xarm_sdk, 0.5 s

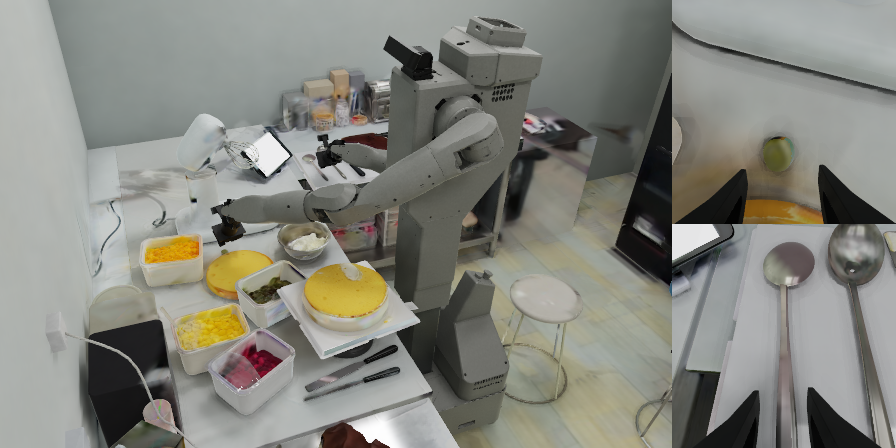R 156 -683 75, 6 -75 -65, -100 -8 0, 29. L 671 -271 60, 12 -47 -88, -97 -26 0, 44. Camera 900 1491 1321, -29 -77 -56, -94 35 0
right.set_servo_cartesian([156.5, -683.0, 75.1, -179.6, -49.2, -85.9])
right.set_gripper_position(272)
left.set_servo_cartesian([671.3, -270.8, 59.9, 179.7, -28.8, -75.0])
left.set_gripper_position(419)

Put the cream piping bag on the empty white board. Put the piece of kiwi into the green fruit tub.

right.set_servo_cartesian([157.5, -681.6, 82.8, -179.8, -50.6, -85.8])
right.set_gripper_position(285)
left.set_servo_cartesian([671.7, -272.2, 62.1, 179.8, -28.8, -75.0])
left.set_gripper_position(433)
